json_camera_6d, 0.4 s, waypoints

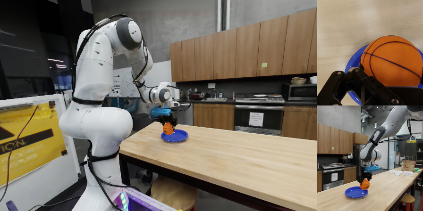R 75 175 916, 10 97 22, -79 -6 61, 76. Camera 477, -9 -97 -21
{"arm": {"position": [0.075, 0.175, 0.916], "rotation": [-0.606, 0.236, -0.759, -0.789, -0.057, 0.612], "gripper": 0.076}}

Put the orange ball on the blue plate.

{"arm": {"position": [0.101, 0.182, 0.974], "rotation": [-0.590, 0.215, -0.778, -0.803, -0.052, 0.594], "gripper": 0.036}}
